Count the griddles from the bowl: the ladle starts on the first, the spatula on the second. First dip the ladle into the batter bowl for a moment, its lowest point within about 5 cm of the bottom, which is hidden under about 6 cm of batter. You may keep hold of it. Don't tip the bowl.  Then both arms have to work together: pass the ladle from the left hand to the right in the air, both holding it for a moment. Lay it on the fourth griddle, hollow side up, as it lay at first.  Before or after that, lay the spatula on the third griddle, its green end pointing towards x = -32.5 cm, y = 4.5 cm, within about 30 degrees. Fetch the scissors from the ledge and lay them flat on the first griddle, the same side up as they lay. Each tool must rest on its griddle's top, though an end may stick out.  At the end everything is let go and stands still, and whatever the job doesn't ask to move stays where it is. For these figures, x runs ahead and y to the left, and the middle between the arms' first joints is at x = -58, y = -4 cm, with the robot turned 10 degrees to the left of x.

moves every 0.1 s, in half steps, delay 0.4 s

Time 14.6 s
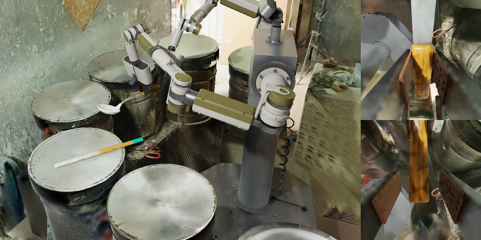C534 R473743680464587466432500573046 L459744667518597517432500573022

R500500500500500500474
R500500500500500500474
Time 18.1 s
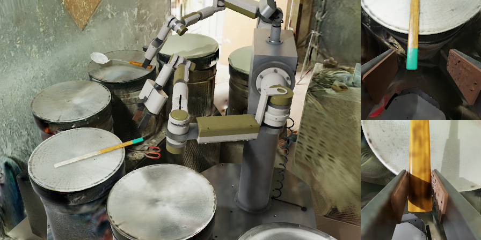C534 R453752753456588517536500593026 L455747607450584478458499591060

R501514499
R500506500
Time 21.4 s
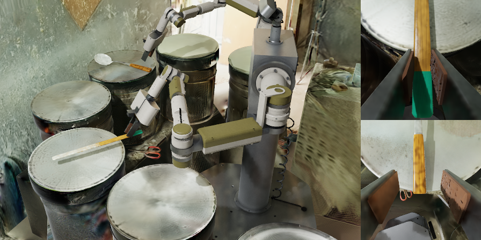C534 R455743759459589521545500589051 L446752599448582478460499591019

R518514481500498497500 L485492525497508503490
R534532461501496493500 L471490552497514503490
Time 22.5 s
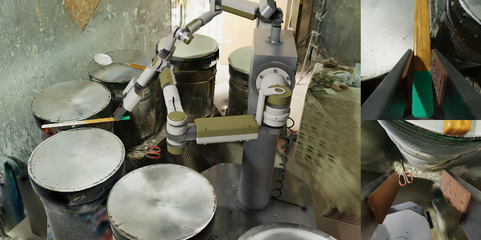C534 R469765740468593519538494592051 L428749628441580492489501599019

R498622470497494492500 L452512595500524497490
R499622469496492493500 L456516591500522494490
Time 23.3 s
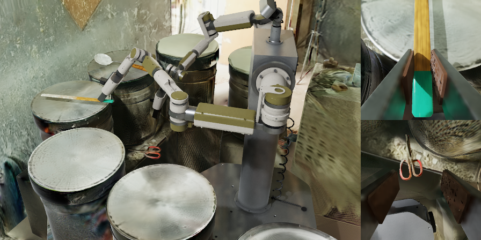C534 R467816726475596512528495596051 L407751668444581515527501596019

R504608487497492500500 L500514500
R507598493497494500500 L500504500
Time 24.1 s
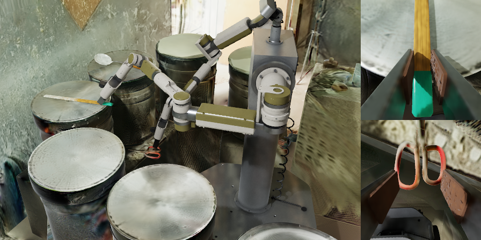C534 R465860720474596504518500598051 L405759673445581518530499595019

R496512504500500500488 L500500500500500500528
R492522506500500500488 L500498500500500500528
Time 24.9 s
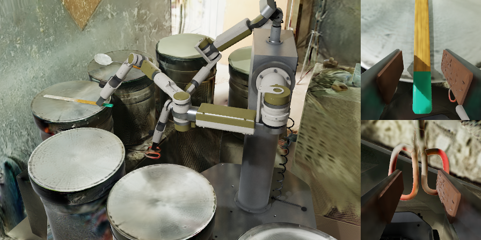C534 R462866721473596505518500598040 L405759673445581518530499595046

R499510499500498500460 L510442495
R500504500501498499460 L508442497
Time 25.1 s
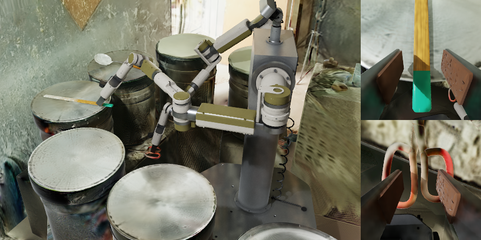C534 R461870722473596505518500598040 L406758674445581518530499595046

R500502500501500499476 L507456498
R500500497500500500476 L504472498
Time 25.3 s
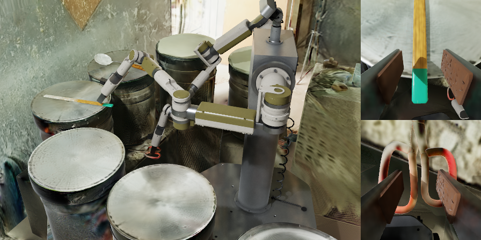C534 R461872722473596505518500598040 L407753674445581518530499595046

R500500500500500500476 L501486499
L499496499
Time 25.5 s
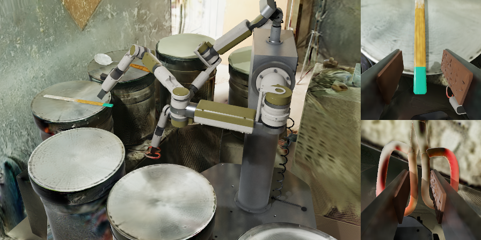C534 R460873722473596505517500599024 L408747673445581518530499595046

hold
hold
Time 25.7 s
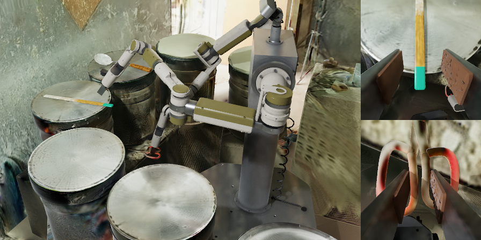C534 R460873722473596505517500599024 L409743673445581518530499595046

R503490500
R503478500
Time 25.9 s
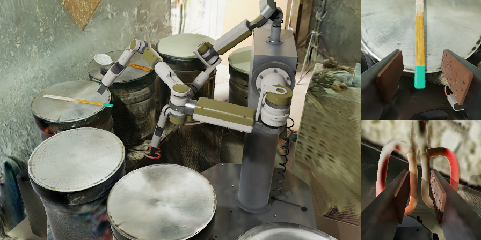C534 R460873722473596505517500599024 L409742673445581518531499595046

R503462500
R506452500
R503460500
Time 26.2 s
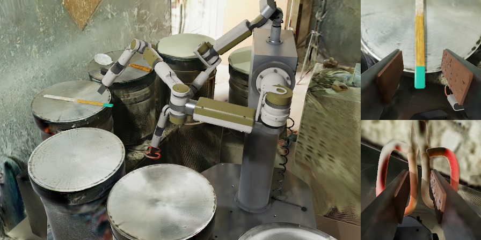C534 R461873721474596505517500599024 L409742673445581518531499595046

R501470501
R499484501
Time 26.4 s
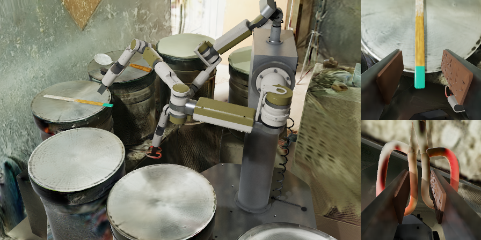C534 R462871721474597505517500598024 L409742673445581518531499595046

R499496501
hold
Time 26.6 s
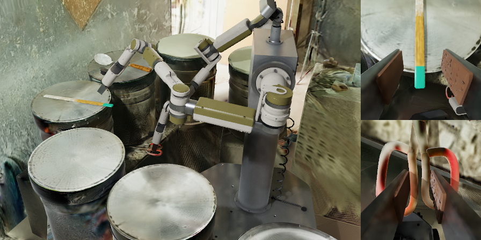C534 R463866721474597505517500598024 L409742673445581518531499595046

hold
hold
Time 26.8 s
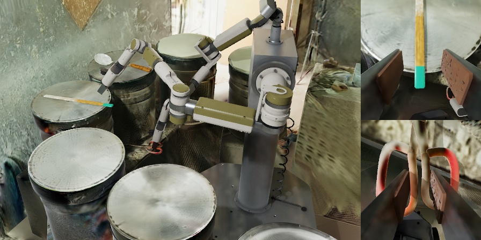C534 R463863721474596505517500599024 L409742673445581518531499595046

R500488492
R502476480499498499490
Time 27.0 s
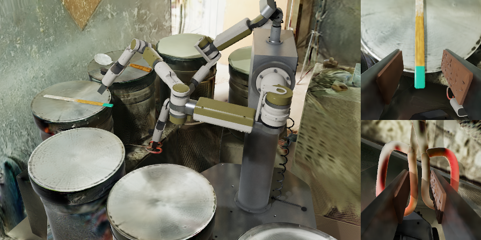C534 R463863721474596505517500599024 L409742673445581518531499595046

R503454462500494497490
R504434446500492497490
R503418432498490496490 L508500494498498496500
R505408425498488496490 L514500488498496493500
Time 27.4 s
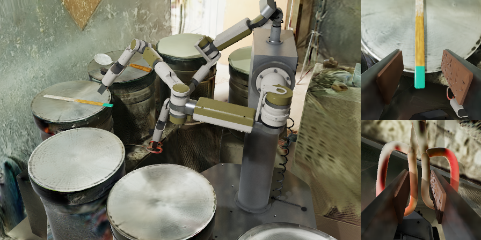C534 R463861720474597504517500599024 L409742673445581518531499595046

R507402422498488496490 L523498481500492486500
R507402422500488497490 L534496472501488479500
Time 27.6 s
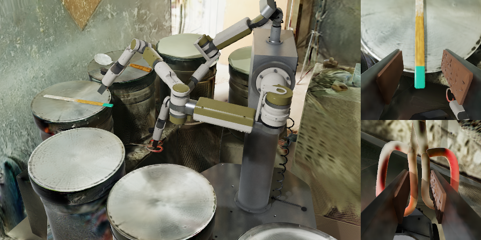C534 R464856716476597504515499599024 L409742673445581518531499595046

R507402422499488499490 L545494460501484473500
R509402423499488499490 L552494450500480470500
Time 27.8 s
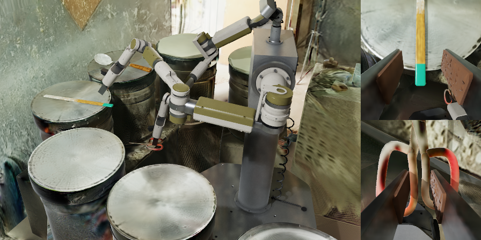C534 R465847708477597503511500599024 L410742672446583517530499596046

R510402425499488499490 L555492450500480467500
R510402425499488501490 L555492447500480467500
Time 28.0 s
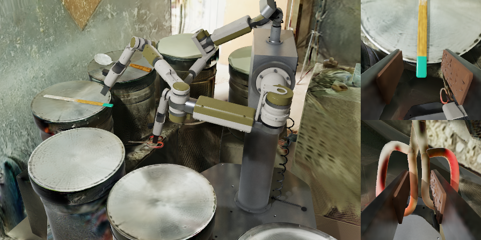C534 R466836700479598502507500600024 L414742670451586515526498596046

R510402425499488501490 L556492449500480467500
R512402423499488501490 L558492447499480466500
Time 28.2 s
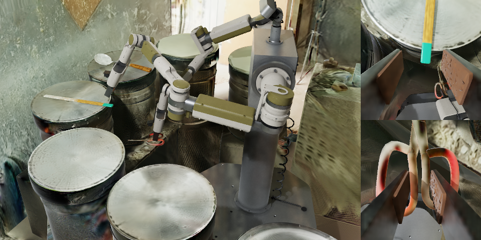C534 R467826691480598500502500600024 L419742665460591512519495598046

R513402425500488503490 L558492450500480465500
R514402423500488503490 L558492450500480465500
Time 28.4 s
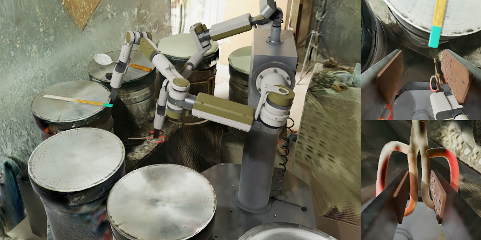C534 R468816683481598499498501600024 L426741659472595509511494599046

R514400423499488504490 L556492451500480465500
R516400424499488504490 L556492449499480466500
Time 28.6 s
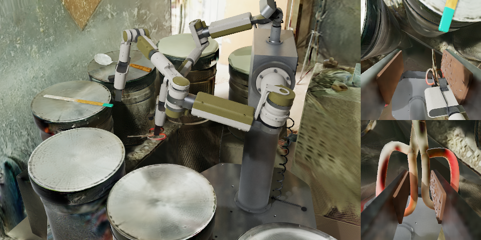C534 R470805675481598498493501600024 L432741653484598507502493600046

R516400427500488506490 L551494454500484470500
R516402427500488506490 L544496462501486473500
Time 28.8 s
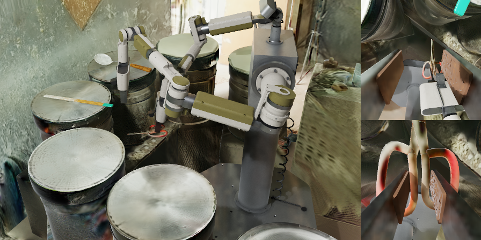C534 R471795667480598497489501599024 L439740648497600506493494600046

R515412434499490507490 L535510475499490480500
R515420443499492507490 L525524485500494489500
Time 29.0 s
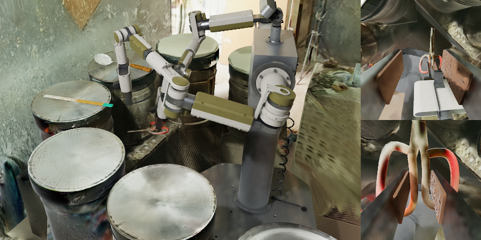C534 R473784659479598495484501599024 L445739642510599506485496599046

R510444460502494504490 L517526494500496494500
R505464474500496503490 L510524498
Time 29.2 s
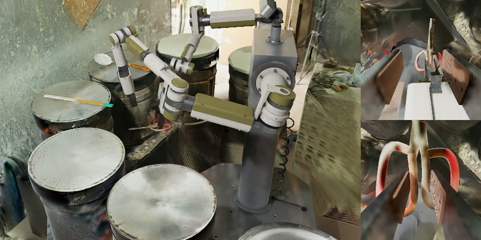C534 R476774651478597494480501598024 L450738637521598507478497598046

R504484487 L506514500
R501496499
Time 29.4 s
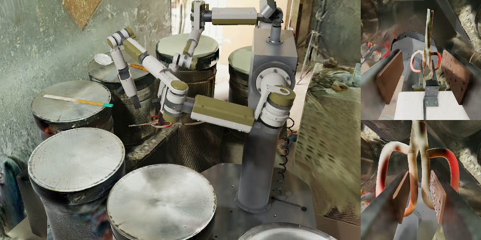C534 R477765644476597493477501597024 L454740635526596508475499597046

hold
hold
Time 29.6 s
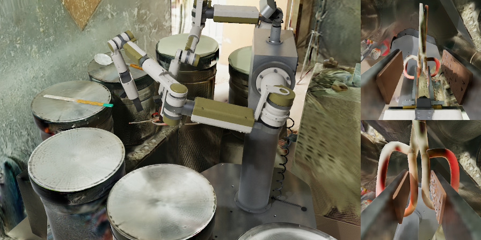C534 R478759640475597493475501597024 L455742634528596508474500597046

L501512499
L504522498
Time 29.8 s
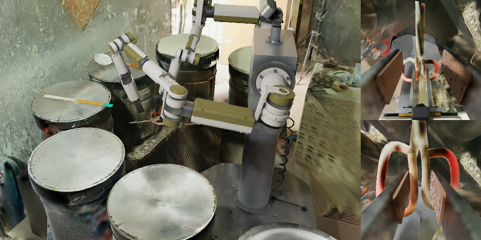C534 R479758640475597493475501597024 L456744634528596508474500597046

L511542497500500500488
L515560498500500500488
L517552499
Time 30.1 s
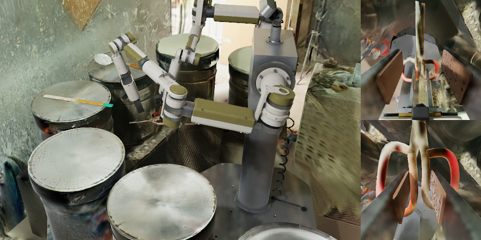C534 R479758640475597493475501597024 L456744634528596508474500597046

L513540501
L509528503
